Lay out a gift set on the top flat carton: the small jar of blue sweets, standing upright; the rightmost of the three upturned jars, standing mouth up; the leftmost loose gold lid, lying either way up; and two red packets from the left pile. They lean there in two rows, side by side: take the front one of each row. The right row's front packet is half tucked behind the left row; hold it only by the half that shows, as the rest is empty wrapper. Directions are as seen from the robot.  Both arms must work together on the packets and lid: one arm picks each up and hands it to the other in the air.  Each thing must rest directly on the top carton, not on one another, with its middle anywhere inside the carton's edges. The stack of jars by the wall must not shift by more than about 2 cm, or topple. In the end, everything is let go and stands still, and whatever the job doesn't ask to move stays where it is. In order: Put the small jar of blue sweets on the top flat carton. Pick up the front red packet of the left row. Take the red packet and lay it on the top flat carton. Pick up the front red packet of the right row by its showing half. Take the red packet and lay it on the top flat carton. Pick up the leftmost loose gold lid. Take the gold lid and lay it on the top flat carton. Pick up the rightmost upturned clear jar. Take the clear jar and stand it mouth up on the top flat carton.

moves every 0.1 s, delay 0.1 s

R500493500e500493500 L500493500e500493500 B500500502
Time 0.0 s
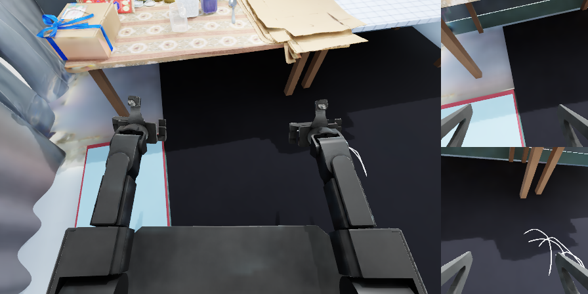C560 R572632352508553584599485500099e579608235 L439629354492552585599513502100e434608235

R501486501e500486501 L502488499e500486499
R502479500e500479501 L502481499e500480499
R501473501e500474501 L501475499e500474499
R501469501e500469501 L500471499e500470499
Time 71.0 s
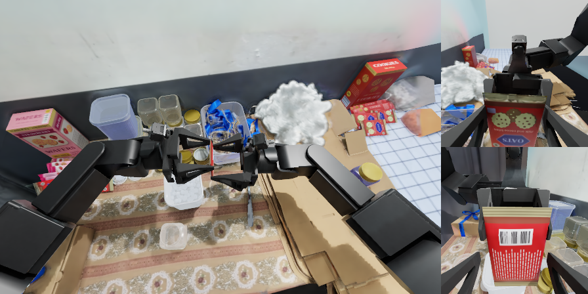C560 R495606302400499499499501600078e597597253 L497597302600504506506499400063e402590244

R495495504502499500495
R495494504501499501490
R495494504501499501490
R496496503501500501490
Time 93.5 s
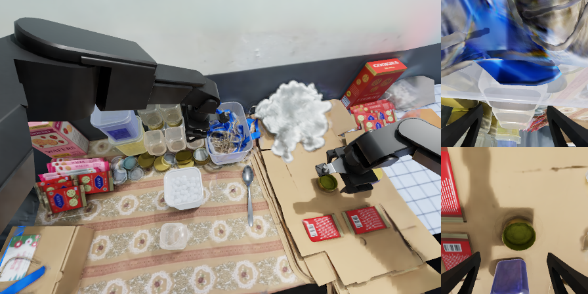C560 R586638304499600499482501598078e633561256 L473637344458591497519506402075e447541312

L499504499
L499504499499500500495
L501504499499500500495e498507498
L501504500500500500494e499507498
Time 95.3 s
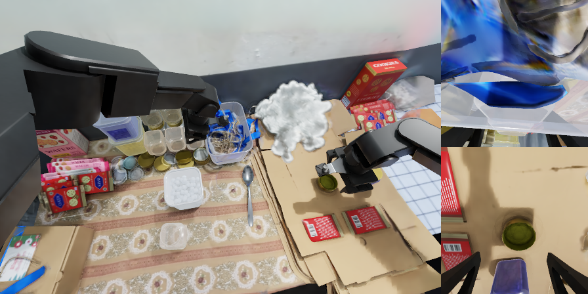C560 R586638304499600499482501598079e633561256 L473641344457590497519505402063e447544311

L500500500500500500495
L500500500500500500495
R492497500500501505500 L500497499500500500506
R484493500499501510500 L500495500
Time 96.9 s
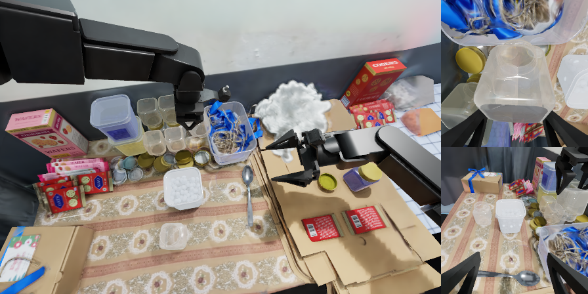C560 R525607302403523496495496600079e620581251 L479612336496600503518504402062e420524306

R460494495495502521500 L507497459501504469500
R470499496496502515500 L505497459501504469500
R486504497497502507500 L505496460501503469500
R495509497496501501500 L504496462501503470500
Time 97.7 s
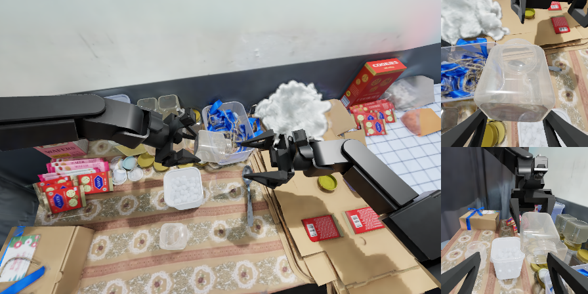C560 R514603302400500498498498600079e610591249 L488610308579560506507501400062e391539282

R496506497 L501498477500501481500
R497504497 L498499485500500489500
R499502498 L496498495501499495500
L494500499
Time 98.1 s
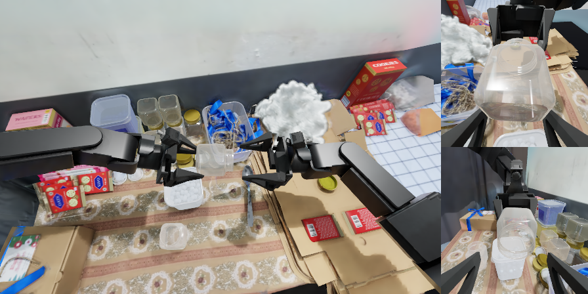C560 R513604301400499498498500600079e609591248 L491609301590542505505499400062e388545277

L494499500
L495498500
L495498500
L495498500
L497498499
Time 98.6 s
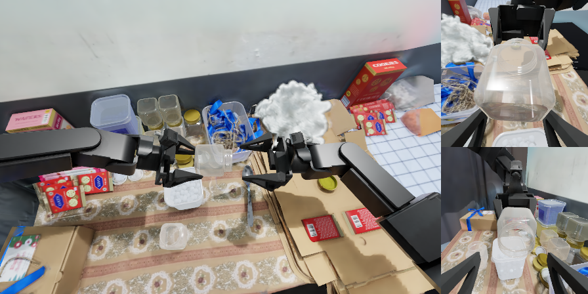C560 R513604301400499498498500600079e609591248 L489609302590543506506500400062e387545276

L499498499
hold
hold
hold
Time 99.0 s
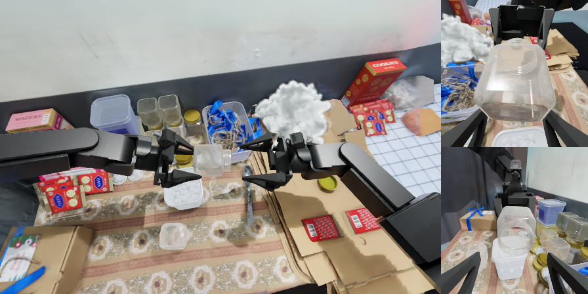C560 R513604301400499498498500600079e609592248 L489609301590543506506500400062e387545276

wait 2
R496499501
R492498502
R483496503
R476495503
R473493502
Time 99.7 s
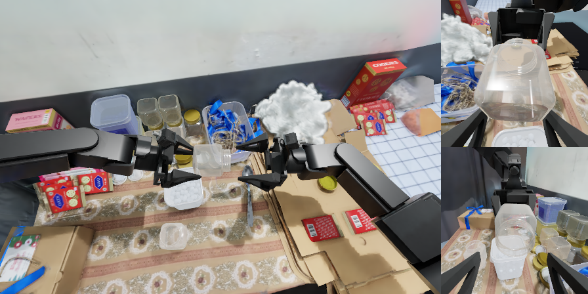C560 R508606301400501499499501600079e606593249 L489609301590543506507500400062e387545275

R474492503
R476492504
R477492504
R483492505
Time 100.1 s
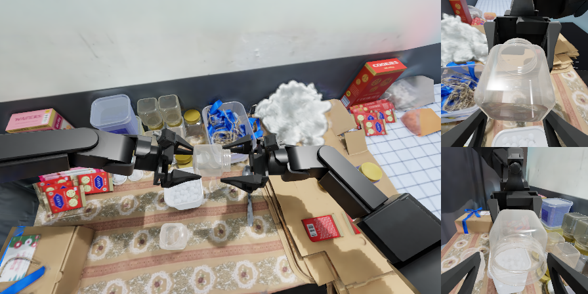C560 R499605300400500499499501600079e601596250 L489609301590543506507500400062e387545275

R488492505
R495493506
R497493505
R498494505501500500495
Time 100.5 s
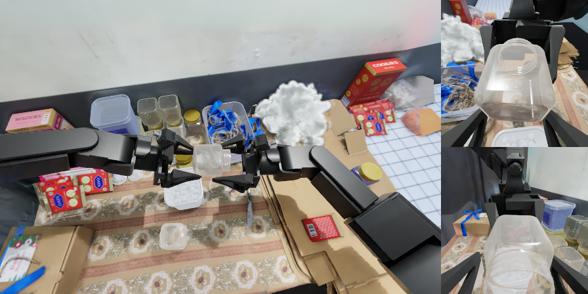C560 R496605300400500499499502600079e598597251 L489609301590543506507500400062e387545275

R498493505501500500495
R498492504501499501490
R498492504501499502490
R499494504501500501490
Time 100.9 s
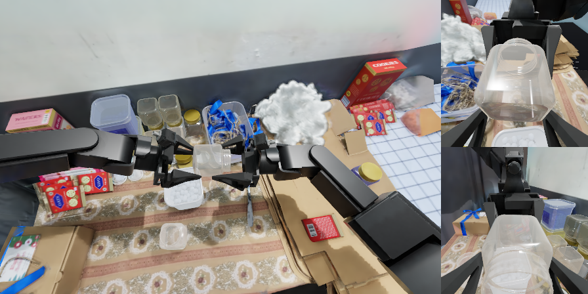C560 R496604301400500499499501600066e598597252 L489609301590543506507500400062e387545275

R500498502501500500490
R500498500500500501490
R500499501500500500490
R500498501500500500495
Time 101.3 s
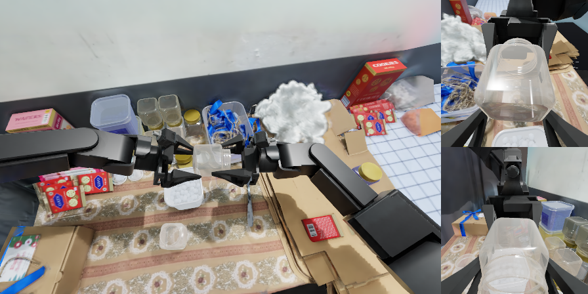C560 R496604301400500499499501600062e598597252 L489609301590543506507500400062e387545275

R500498501500500500495
R500498500500500500495
R500499500500500500505
hold
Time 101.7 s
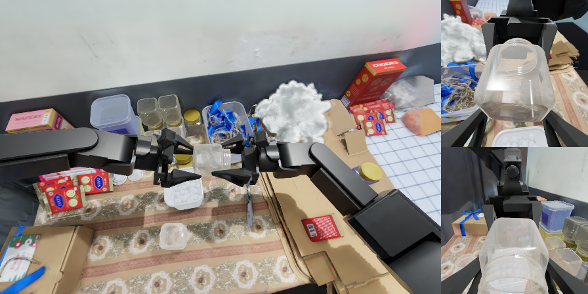C560 R496604302400500499499501600062e598597252 L489609301590543506507500400062e387545275

hold
L501500500500501500517
L501500500500501500517
L500501500500500500511
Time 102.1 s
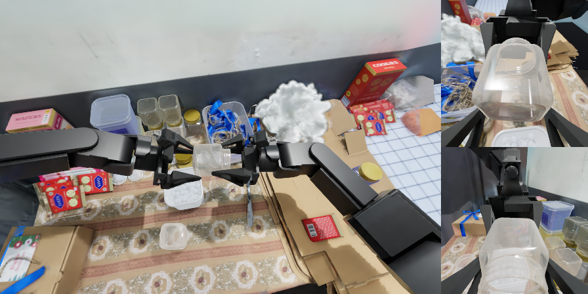C560 R496604302400500499499501600062e598597252 L489609301590543505506500400077e387545275

hold
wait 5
R501500500 L498499500
R503500500 L496498500
R512501500 L487494500
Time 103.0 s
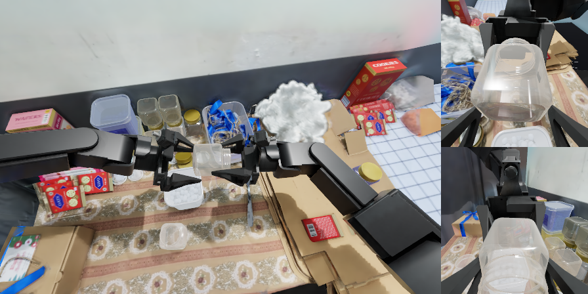C560 R496604302400500498498501600062e599596252 L489609301591542505505500400078e386544274

R522501500501500499500 L477490500
R536507501501500490500 L467487501
R546512502502500482500 L466485498
R548511501504499476500 L466488493
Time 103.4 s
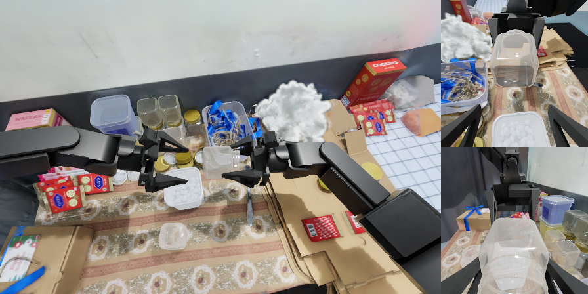C560 R506607301401512497497502600062e606592252 L478606299590542504506499400078e381539269

R546510501505498471500 L466491491
R544509498506496470500 L470493490
R543510497505496469500 L474494492
R544511497504496469500 L485495495
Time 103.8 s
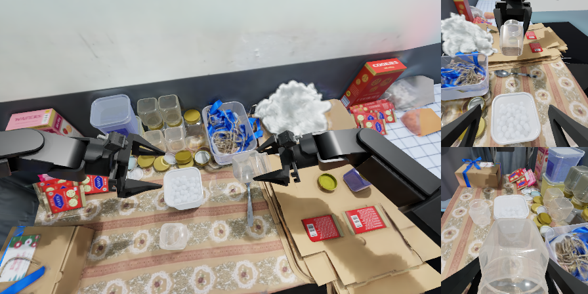C560 R525614301416554496494499600062e619579255 L466604295590542505506500400078e376533261

R543510497504495470500 L492496498
R543511498504496469500 L498496499
R543511498504496470500 L498497500
R543511497504496470500 L498497500
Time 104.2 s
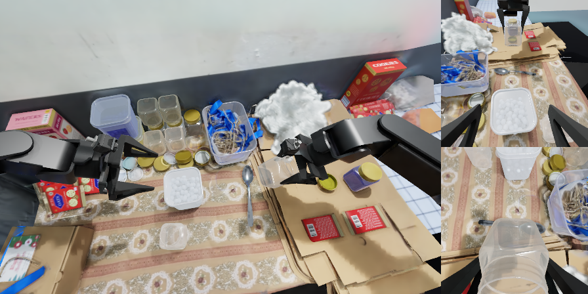C560 R543621301450586495487498599062e626569260 L465603295590542505506500400078e374532259

R543511497504497470500 L498497500
R539512497503497472500 L498497500
R536515497502497474500 L499497500
R525524498502498483500 L500497501
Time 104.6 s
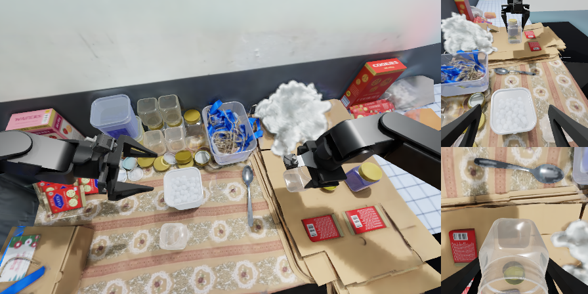C560 R559627300490599498483500599062e628564263 L464603294590542506506500400078e374532259

R516532500502499490500 L500498500
R510536498499500495500
R501540492496500499500
R500530493497501499500
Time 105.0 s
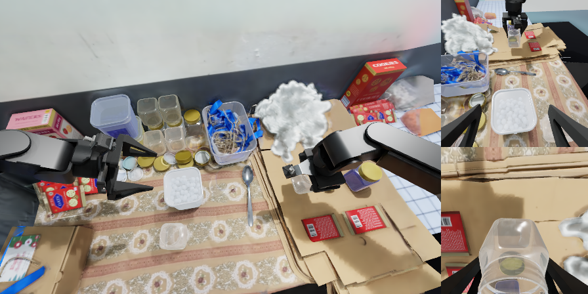C560 R563638302498600502481498598062e626566263 L464603295590542506506500400078e374531259

R502521495
R502513495
R501510494
R500507494
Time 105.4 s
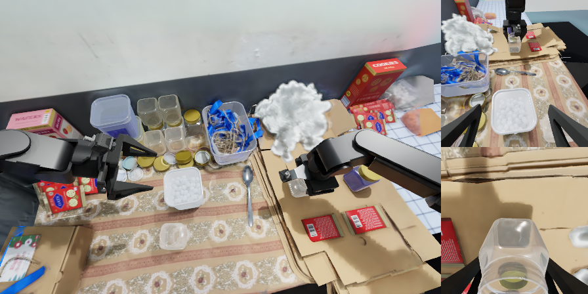C560 R564643302499600501482499598062e624569263 L464602295590542506506500400078e374531259

R500506495e500500501
R500501495499500499518
R502494497499500499518
R502476501501500500513
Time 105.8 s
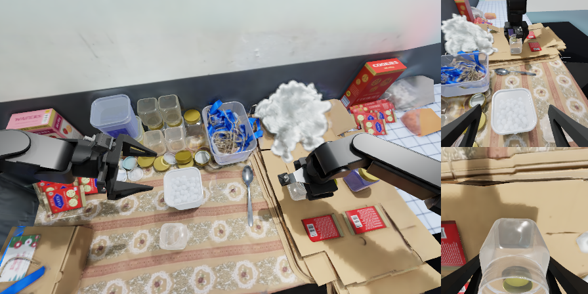C560 R563643299499600498482502598077e625568264 L464602295590542506506500400078e374531259

R501463503
R504455504
R504454504
R503464503e511472508
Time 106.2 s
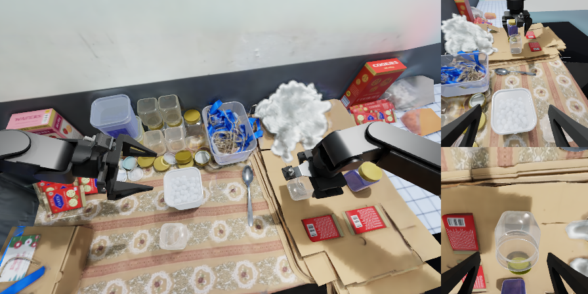C560 R563629299499600497482502598079e627562265 L464603294590542506506500400078e374531259

R502475503e509473509
R504488499
R504496498
R503499498
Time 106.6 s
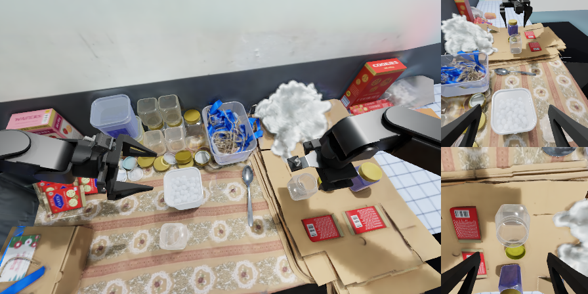C560 R563622300499600500481500598079e630556267 L464603294590542506506500400078e374531259

R503498499
R503498499
R503498499
R503499500
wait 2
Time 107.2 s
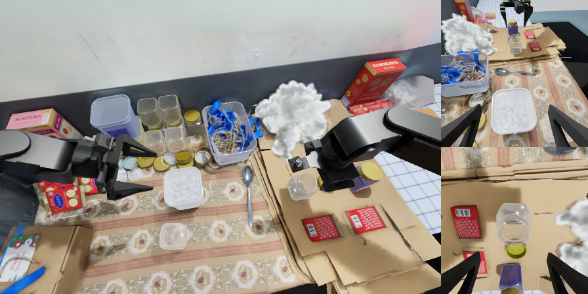C560 R564622300499600500481500598079e630556267 L464603294590542506506500400078e374531259

hold
hold
hold
hold
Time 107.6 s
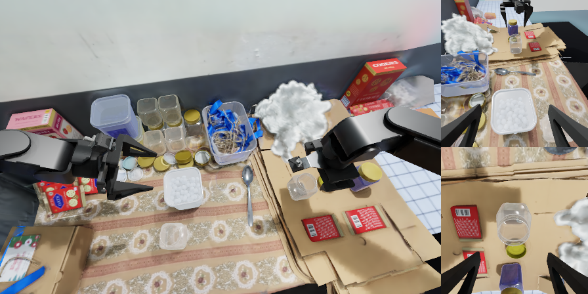C560 R564622300500600500481500598079e630556267 L464603294590542506506500400078e374531259

hold
hold
hold
hold
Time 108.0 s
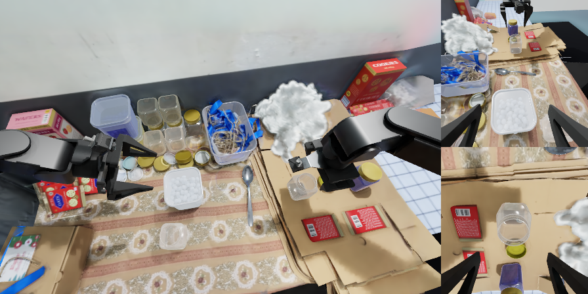C560 R564622300500600500481500598079e630556267 L464603294590542506506500400078e374531259

hold
hold
hold
hold
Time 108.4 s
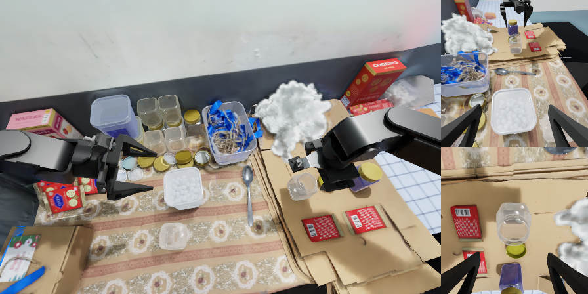C560 R564622300500600500481500598079e630556267 L464603294590542506506500400078e374531259

done
